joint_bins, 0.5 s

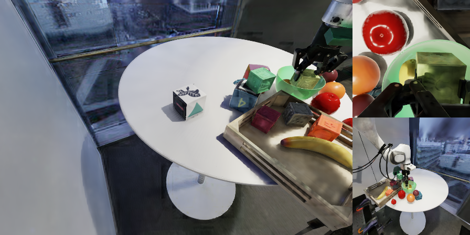R joints -12 16 6 -129 -3 145 32, 536 -57 93, -1 1 -100, 58 81 0, 46. Camera 281 542 406, 62 -30 -72, -43 -90 2

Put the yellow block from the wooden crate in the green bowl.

128 128 128 130 129 125 127 215
